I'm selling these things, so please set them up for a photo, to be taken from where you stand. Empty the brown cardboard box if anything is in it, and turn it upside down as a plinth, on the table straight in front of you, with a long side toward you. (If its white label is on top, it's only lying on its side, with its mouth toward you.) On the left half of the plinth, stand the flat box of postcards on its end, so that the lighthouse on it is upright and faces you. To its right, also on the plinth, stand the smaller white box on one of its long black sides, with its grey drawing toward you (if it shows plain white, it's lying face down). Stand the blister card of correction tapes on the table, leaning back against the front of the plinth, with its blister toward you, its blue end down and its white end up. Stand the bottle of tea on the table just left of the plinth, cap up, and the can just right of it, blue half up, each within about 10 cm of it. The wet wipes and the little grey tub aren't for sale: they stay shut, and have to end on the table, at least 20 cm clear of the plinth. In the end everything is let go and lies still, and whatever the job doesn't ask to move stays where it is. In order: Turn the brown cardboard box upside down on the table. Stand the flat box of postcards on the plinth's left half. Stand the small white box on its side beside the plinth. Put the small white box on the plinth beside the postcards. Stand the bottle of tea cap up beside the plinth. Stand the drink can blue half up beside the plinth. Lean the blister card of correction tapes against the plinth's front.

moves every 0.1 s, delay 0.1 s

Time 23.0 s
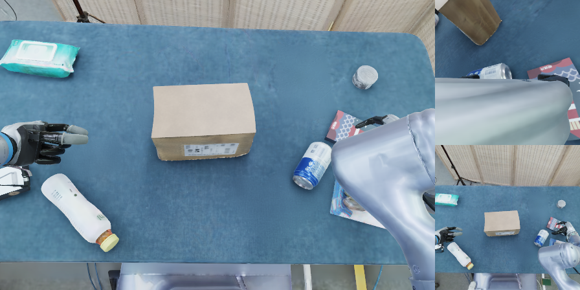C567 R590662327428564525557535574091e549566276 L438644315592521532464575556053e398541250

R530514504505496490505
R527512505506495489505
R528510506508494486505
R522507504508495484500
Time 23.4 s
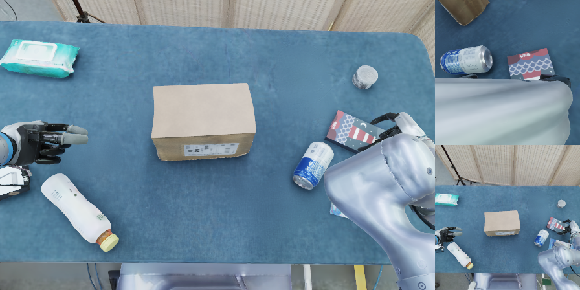C567 R603667329439574527556517581094e550579275 L438644315592521532464575556053e398541250

R516504503508495484500
R510501505508494485500
R510500503508494484500
R508504503507495486500
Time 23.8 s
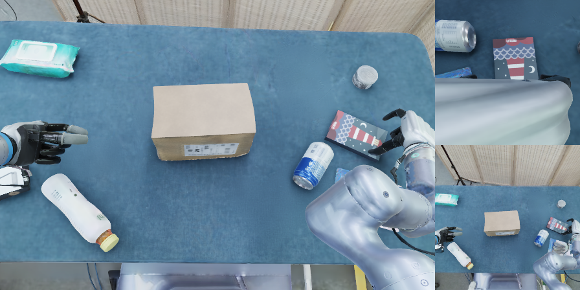C567 R609668330456584531551495586095e548592271 L438644315592521532464575556053e398541250

R506509502506496489500e509516493
R503512501504497494500e514506499
R501510502503500499500
R500509502
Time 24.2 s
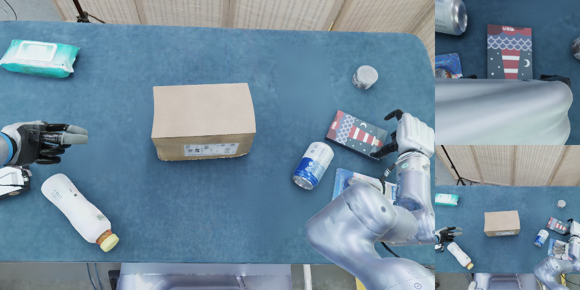C567 R611672331464587534546485588095e550597268 L438644315592521532464575556053e398541250

R499508501
R500508499500499500500e512497503
R501508499e515496503
R501506501502500500500
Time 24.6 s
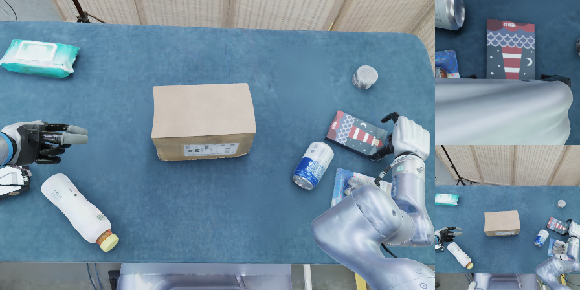C567 R611675330465587534545484588095e553598268 L438644315592521532464575556053e398541250

R500505502
R499503501
Re504496502
Re504496503
